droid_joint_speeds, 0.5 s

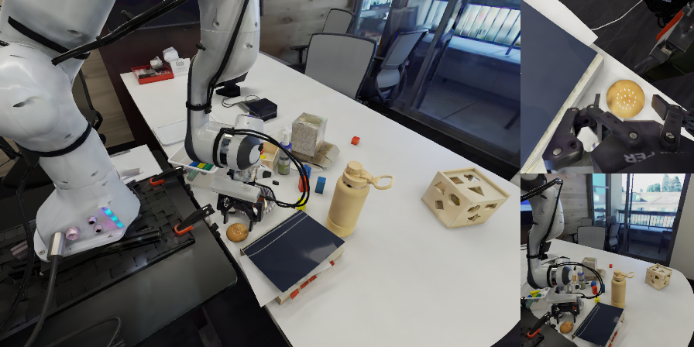R joints -7 42 -8 -142 -48 165 -2, 294 -109 43, -32 -23 -92, -57 82 0, 83. Camera 81 -543 684, 43 62 -66, 82 -57 0

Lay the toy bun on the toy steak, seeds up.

[0.04, 0.10, -0.03, 0.05, -0.02, 0.06, 0.05, 0.06]
